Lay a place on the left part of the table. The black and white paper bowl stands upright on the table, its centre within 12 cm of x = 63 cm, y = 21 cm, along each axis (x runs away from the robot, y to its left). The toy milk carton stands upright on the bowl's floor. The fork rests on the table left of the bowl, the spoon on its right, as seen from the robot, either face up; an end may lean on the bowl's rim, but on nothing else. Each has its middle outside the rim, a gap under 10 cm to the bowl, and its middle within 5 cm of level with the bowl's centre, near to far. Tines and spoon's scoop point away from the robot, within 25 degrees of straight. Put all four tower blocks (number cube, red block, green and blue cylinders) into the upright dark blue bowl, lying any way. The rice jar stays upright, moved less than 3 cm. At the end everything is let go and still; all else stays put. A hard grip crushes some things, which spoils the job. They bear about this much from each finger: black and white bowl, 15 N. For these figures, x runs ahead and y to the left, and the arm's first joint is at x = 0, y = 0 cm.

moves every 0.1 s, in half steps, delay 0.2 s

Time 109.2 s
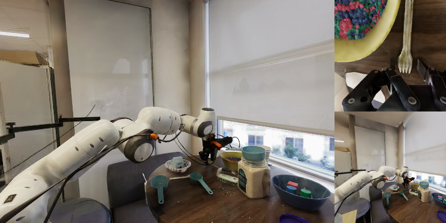C505 R561601495508595529415522452043e464535398

R499506497498500499467
R497506497497500501476
R497506497497500501477
R497506497499500502477
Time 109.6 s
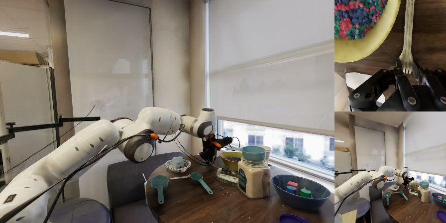C505 R562601496509595529415523452023e464535398

R497506497
R497506497
R497506497
R497506497
R487494512
R480482527
R466466543497504501490
R455452556497510503490
R453430551497524503490
R457414538495536502490
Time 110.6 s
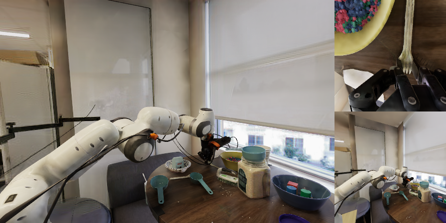C505 R557600500508596528415521453023e463535400

R461402520494546504490
R462394506492552504490
R458392498492556504490
R455396497492558504490
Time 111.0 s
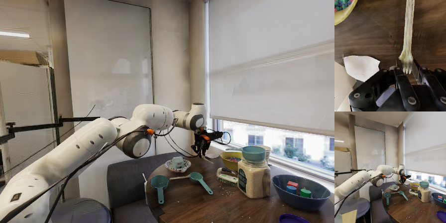C505 R550589506511596524406518473023e458532405

R441416500493558502490
R429434503493558502490
R416456503493558502490
R407472499493560502490
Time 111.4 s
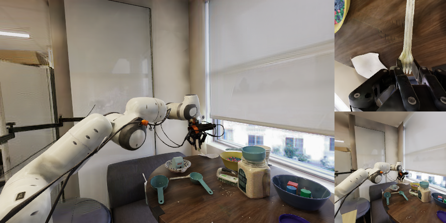C505 R544580507516597519401517497023e453527407

R401478493494560500490
R399480492494558498490
R399478492496558494490
R400478495498558493490
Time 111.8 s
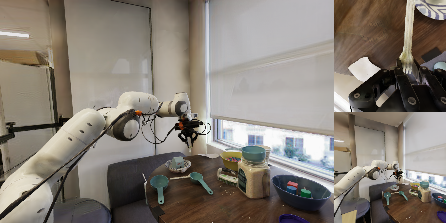C505 R531579510518598511404515525023e446520408

R411490494499558491490
R421500496501558492490
R445526494501556490490
R464546494504556489490
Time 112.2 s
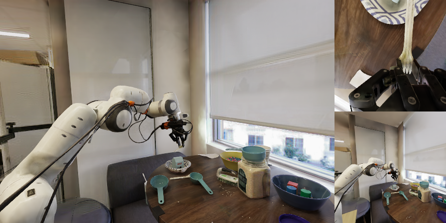C505 R517580511523597501418519555023e438514408

R479558495504550489490
R487556495504544489490
R489542500503534491490
R492530506505524493490
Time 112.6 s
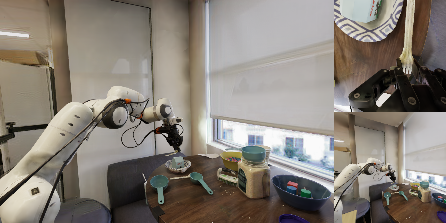C505 R514590509527596495436522573023e435513410

R492522510504514495490
R496516511504510495490
R495512513504506495490
R495510515504504495490
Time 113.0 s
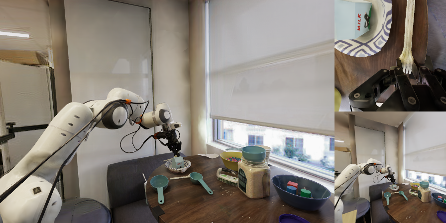C505 R513595508528596493442523579023e435514411

R495510515
R495508515
R495508515
R495504515
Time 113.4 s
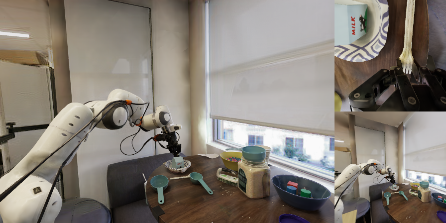C505 R514599508528596493444523580023e435514411

R495498515
R495494515
R495490515
R495490515
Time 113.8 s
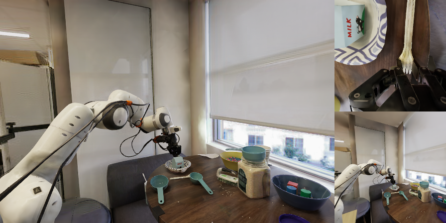C505 R514600508528596492444523580023e435515411

R494490513
R495492509
R496492505
R499492502
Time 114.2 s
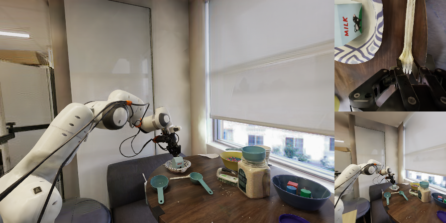C505 R513600510530595494444523580023e435515411

R503494499
R503494499
R503496497
R501496496
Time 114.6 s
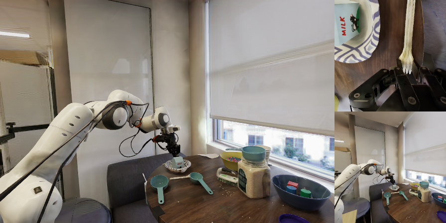C505 R513599510530595494444523580023e435515412

R501498496
hold
hold
R499502497499500502514
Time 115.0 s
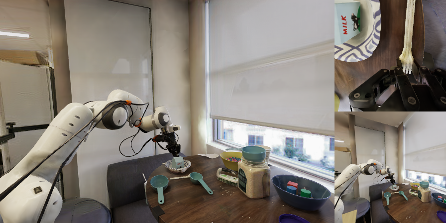C505 R513599510530595494444523580023e435514411

R499502497499500502512
R498502499499500502512
hold
hold
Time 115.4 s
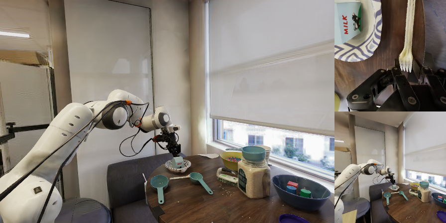C505 R513599510530595494445523580035e435514411

hold
hold
hold
hold
hold
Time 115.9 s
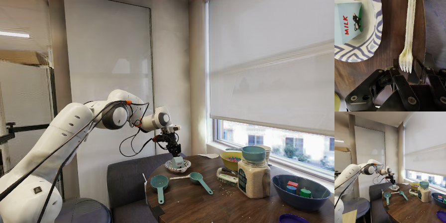C505 R513599510530595494445523580035e435514411

hold
R499482502
R497462501
R492436499
R486418497
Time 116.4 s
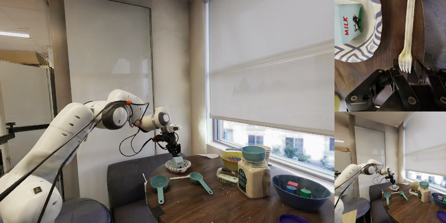C505 R513597510530595494445523580035e434514411

R467396486
R450380478
R445392475
R446408473
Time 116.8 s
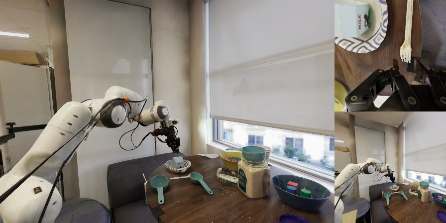C505 R510582509530595494445523580035e432510409

R457442477
R467474480
R477496486
R483508488
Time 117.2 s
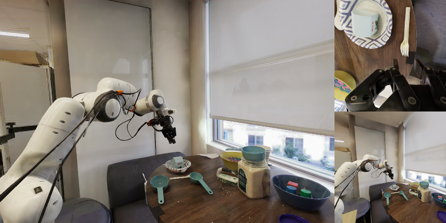C505 R505571507531595494445523580035e429506406

R486510491
R486508491
R487506494
R487506494
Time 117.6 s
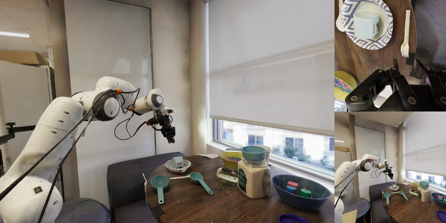C505 R505571507530595493445523580035e429505405

R489504494
R493500495
hold
hold
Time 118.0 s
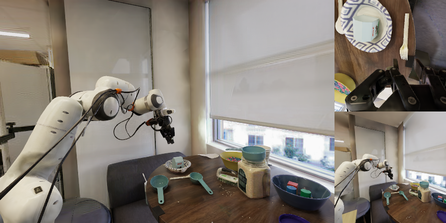C505 R503572506529596493444523580035e428504404

R506500502
R505502504
R503502503
R501502504
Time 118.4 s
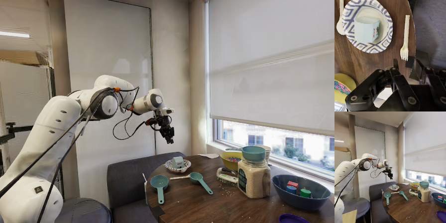C505 R503571505529595494444522580035e428504404

hold
hold
hold
hold
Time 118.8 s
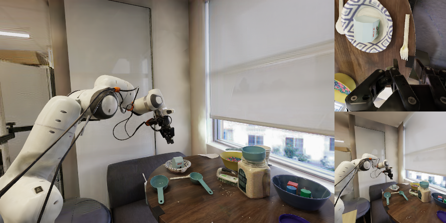C505 R503572506529595494444522580035e427504404

hold
hold
hold
hold
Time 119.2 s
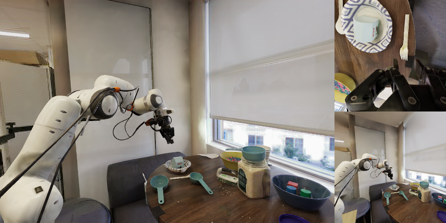C505 R503572506529595494444522580035e427504404

hold
hold
hold
hold
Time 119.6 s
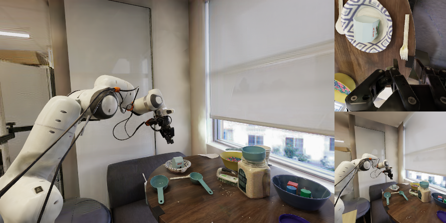C505 R503572506529595494444522580035e427504404

hold
hold
hold
hold
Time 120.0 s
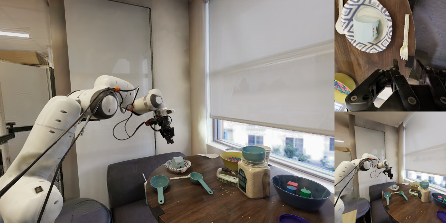C505 R503572506529595494444522580035e427504404

done
